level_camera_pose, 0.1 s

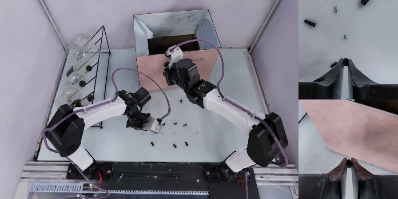R 53 715 562, -45 35 82, 88 1 48, 8. L -77 894 376, 30 95 -13, -37 -1 -93, 7. Camera 954, -2 86 51, 100 3 0
R513679390455535582588501548008 L481724344530595487463499407007

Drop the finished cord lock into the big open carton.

R519669392464539585592501539002 L487720350546589493476504403000
